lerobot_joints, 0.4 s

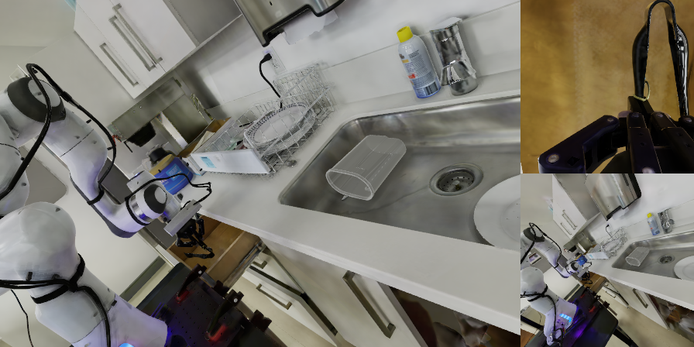R joints 49 38 1 -137 -8 176 -34, 291 367 -73, 0 0 -100, -100 1 0, 6. Camera 164 -696 443, 38 84 -38, 63 -54 -55
{"j1.pos": 49.3, "j2.pos": 37.9, "j3.pos": 0.8, "j4.pos": -136.7, "j5.pos": -7.6, "j6.pos": 175.5, "j7.pos": -33.7, "grip.pos": 7}

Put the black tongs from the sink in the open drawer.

{"j1.pos": 50.2, "j2.pos": 47.6, "j3.pos": 0.0, "j4.pos": -130.2, "j5.pos": -7.4, "j6.pos": 178.9, "j7.pos": -33.3, "grip.pos": 0}
